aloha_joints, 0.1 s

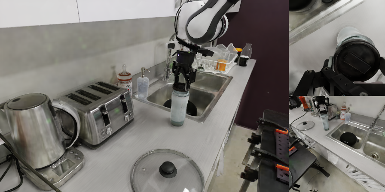R joints -10 18 1 -129 -1 148 -66, 540 -85 380, 1 -1 -100, -85 53 -1, 78. Camera 296 624 703, 47 -75 -46, -84 -54 2
[-0.171, 0.308, 0.013, -2.246, -0.015, 2.577, -1.157, 0.89]

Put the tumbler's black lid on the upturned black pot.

[-0.178, 0.308, 0.023, -2.242, 0.001, 2.563, -1.177, 0.43]
